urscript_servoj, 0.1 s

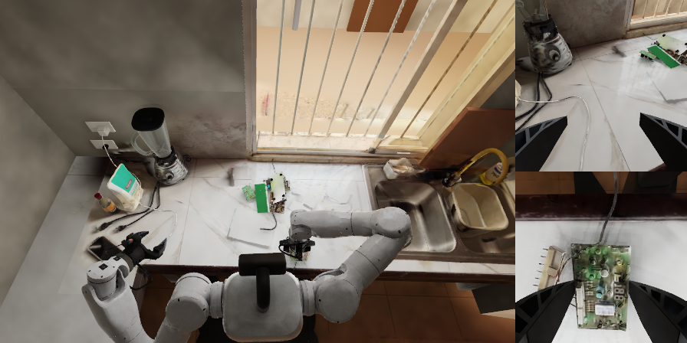R joints 21 -38 -44 -131 -8 -12 65, 246 -167 28, -10 -4 -99, 5 100 -5, 54. L joints 131 -64 -167 -129 -17 50 -81, 255 407 203, 74 -32 -59, -39 -92 0, 90. Camera -120 23 1229, 55 -2 -83, -3 -100 1
servoj([0.3708, -0.6711, -0.7755, -2.2828, -0.1352, -0.2155, 1.1270]) # right
rq_move(101) # right
servoj([2.2907, -1.1103, -2.9083, -2.2586, -0.2919, 0.8646, -1.4172]) # left
rq_move(0) # left

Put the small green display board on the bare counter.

servoj([0.3470, -0.6824, -0.7829, -2.2674, -0.1591, -0.2065, 1.1101]) # right
rq_move(187) # right
